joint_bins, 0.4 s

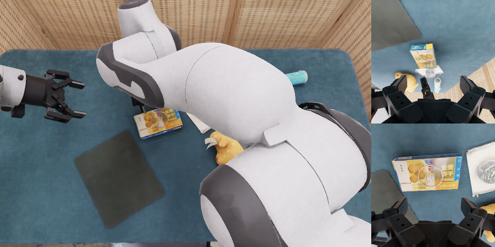R joints 24 36 9 -92 -1 108 -31, 509 76 126, -32 -11 -94, 31 -95 1, 85. L joints 1 7 21 -133 -55 116 -90, 491 289 191, 16 -69 -70, 97 23 0, 85. Camera 167 -16 874, 36 1 -93, 4 -100 1

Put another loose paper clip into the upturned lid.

128 128 128 128 128 128 128 254 128 128 128 128 128 128 128 255
